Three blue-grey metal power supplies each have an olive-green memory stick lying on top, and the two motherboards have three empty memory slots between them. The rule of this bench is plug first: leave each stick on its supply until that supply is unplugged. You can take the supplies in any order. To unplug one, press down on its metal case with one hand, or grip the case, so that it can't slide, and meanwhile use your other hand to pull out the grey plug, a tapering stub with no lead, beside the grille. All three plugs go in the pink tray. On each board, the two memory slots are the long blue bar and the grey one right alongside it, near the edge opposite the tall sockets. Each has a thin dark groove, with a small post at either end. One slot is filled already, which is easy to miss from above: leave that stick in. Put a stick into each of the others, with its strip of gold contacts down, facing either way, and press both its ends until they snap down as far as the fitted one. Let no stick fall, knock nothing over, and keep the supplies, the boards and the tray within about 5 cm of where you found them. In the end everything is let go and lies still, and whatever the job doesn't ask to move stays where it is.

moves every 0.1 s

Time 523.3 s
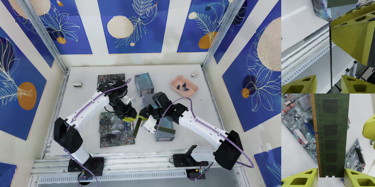C559 R499705332428569507437431536026 L492697325561571465574433492023

hold
hold
L504504496500499501500
L506506493501498501500
L506506492501497501500
L503508493501497501500
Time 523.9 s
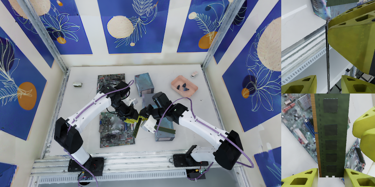C559 R499705332428569508437431536026 L494699323560572464575434493023

L501505494501497501500
L501502494502497500500
L501502494502498500500
L501503493
L501503494
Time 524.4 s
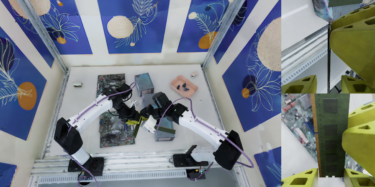C559 R499705332429570508437431536026 L496701322559572465576435494023

L500502496502499499500
L499500497503499498500
L498499498503499498500
R499498499 L498499498503499498500
L498499498
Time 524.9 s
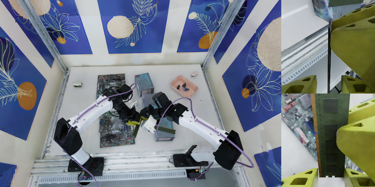C559 R499705332429570508437431536026 L496702321560572465576435494023

L498499498
L498498498
L498497498
L498499498
L498500498
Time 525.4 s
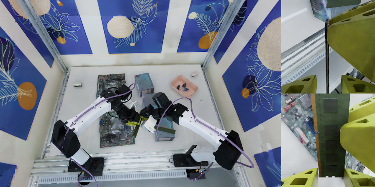C559 R499705332429570508437431536026 L496701321561572468575434493023

L499501499
hold
hold
hold
L500500499499500501478
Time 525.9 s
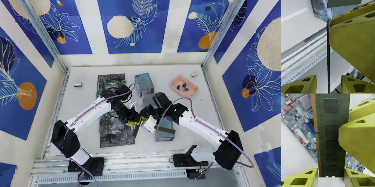C559 R499705332428569508437431536026 L496701321561572468575434493015

L500500499499500501478
L500500500499500501494
hold
hold
hold
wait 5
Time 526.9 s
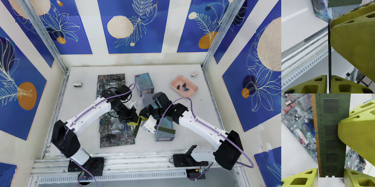C559 R499705332428569508437431536026 L496701321561573468575434493002

hold
hold
hold
R501501501500500499522
R500501501500500499522
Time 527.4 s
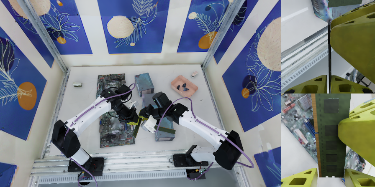C559 R499705332428569508437431536037 L496701321560573468575435494002

R500501501500500499519
hold
R501502500
R501503500
R501502500
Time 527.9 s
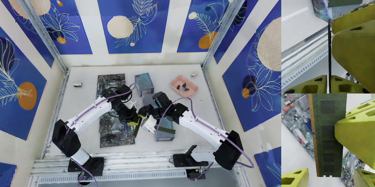C559 R499704332428569508437431536046 L496701321560573467575435494002

R501502501
R510492499 L490507501
R520483498 L482513503
R532479496495507497500 L476521511503497509500
R539478492491512496500 L471524522506494517500
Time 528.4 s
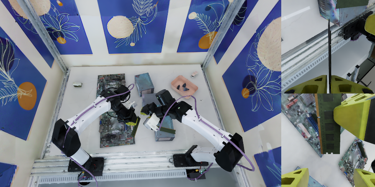C559 R505700333430571510437433540046 L493704322559574468577437495002

R541490487484521493500 L469532535512490528500
R541504485478528490500 L466541547515486537500
R543517485474535487500 L462549554517483542500
R546522488474540485500 L459554555519481543500
R549524489476543484500 L460555550520482538500
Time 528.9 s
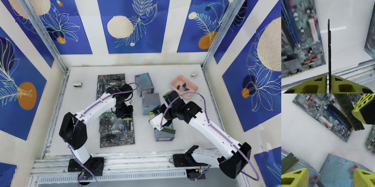C559 R518700329443581512449453572046 L483720337527595486596473502002

R551527488478545484500 L464553547521484533500
R554532486479546484500 L473548534517489524500
R556539484480547483500 L479546522512493517500
R558543482482548482500 L485532514508495511500
R557544482484548482500 L489518510507497507500
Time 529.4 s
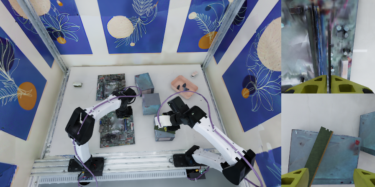C559 R535710324466592517488478597046 L477735346506600500599494510002

R554542483487546483500 L492509508506498505499
R551539484490543484500 L491507505504499505500
R537528489494530488500 L490507503503499505500
R526518493497519491500 L490507501502499506500
R517510497499511494500 L491506501502499505499
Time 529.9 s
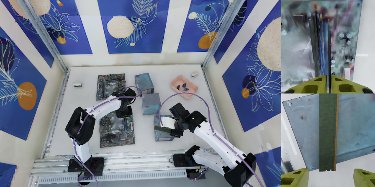C559 R546719321483597517522487597046 L476736347504600503599495511002

R513509497500508495500 L494503501501499503500
R512509497500506496500 L497502500
R512509496499505496500
R509507497500503496500
R506504499500502497500
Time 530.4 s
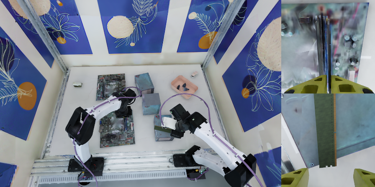C559 R548721320487598518527486595046 L474737347502600504599498511002

R503502499
hold
hold
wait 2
L500503499
L501505499499501501499
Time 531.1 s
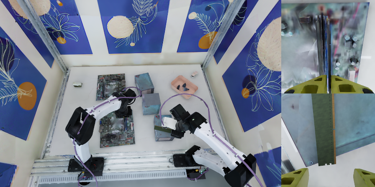C559 R549721320488598518528486595046 L474737347502600504599498511002

L501507499
L501508499498501501499
L500506500
L500503500
hold
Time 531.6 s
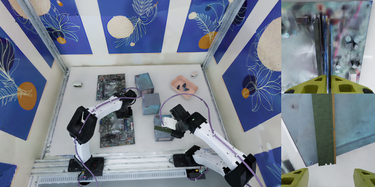C559 R549721320488598518528486595046 L475739347501600503599499511002

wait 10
L500503499499500501499
L499505499
L499507498498500502499
L499507498498500502499
L498508498497500502499
L498508498497500502499
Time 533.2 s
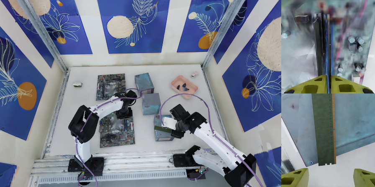C559 R549721320488598518528486595046 L474741347499600501599500511002

L498508498498500502499
L499508498498500502499
L499507498498500502499
L498507498498500502499
L498507498498500502499
L498507498
L498507498
L498507498
L498507498
L498507498
L498507498
L498507498
L498507498
L499503499499500501499
L500498500500500500499
L501494501501500499499
L501490502502500498499
L501490502502500498499
L501490502
L502490501
L502490501
L502490501
L502490501
L502491501
L501491501
L501492501
L500495501
hold
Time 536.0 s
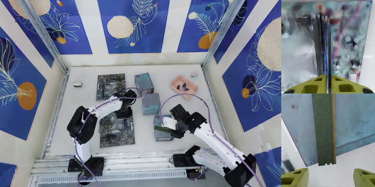C559 R549721320488598518528486595046 L475739347501600503599499511002

hold
hold
L500500499
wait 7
L499503500499500501499
L499506499
L498509498498500502499
L498512497497500503499
L497514497496499503499
L497517497495499504499
L497517496495499504499
L497516496496500503499
L497515496496499503499
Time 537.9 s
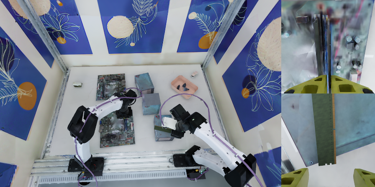C559 R549721320488598518528486595046 L475739347500600502599500511002

L497514496496499503499
L497514496496500503499
L497514497496500503499
L497513497497499503499
L498509497
L498507498
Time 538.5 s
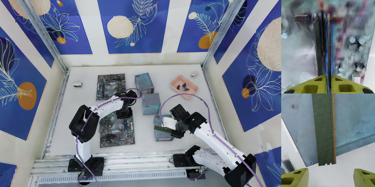C559 R549721320488598518528486595046 L474741347499600500599501511002

L498506498
L498506498
L498506498
L499505498
L500500499
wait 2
L499499499500501499514
L500498499500501499508
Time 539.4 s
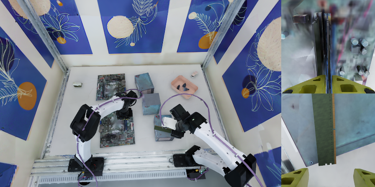C559 R549721320488598518528486595046 L474743346498600499599502511004

L500495500501501499505
L497492500502500500500
L498485502504500498500
L499480503505500497500
L500476504506500496500
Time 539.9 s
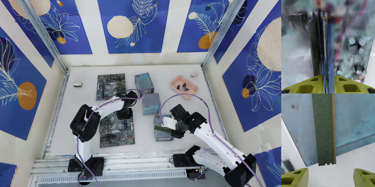C559 R549721320488598518528486595046 L475743346499600499599501511009

L501472504507500496500
L501473505507501496500
L500476505506500497500
L500480504505500497500
L499482503504500498500
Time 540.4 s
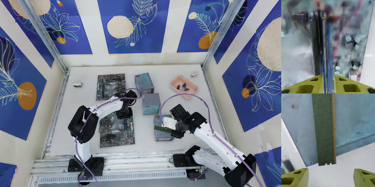C559 R549721320488598518528486595046 L475741346501600501599499511009

L500482504504500498500
L500482504504500498500
L500484504504500498500
L501488504504501498500
L501493504
